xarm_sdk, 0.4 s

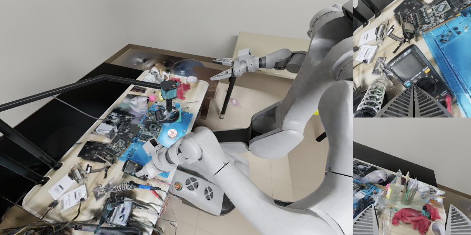R 360 -262 264, 93 -1 -37, 11 -94 31, 119. L 544 383 66, 62 19 -76, -29 -85 -45, 0. Camera 288 576 748, 23 -63 -74, -94 -34 0
right.set_servo_cartesian([360.0, -261.8, 264.1, 139.9, -61.2, 43.1])
right.set_gripper_position(844)
left.set_servo_cartesian([544.0, 383.2, 66.1, -149.6, -28.0, -34.5])
left.set_gripper_position(0)

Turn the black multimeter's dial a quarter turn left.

left.set_servo_cartesian([536.1, 378.1, 56.1, -162.3, -34.0, -14.9])
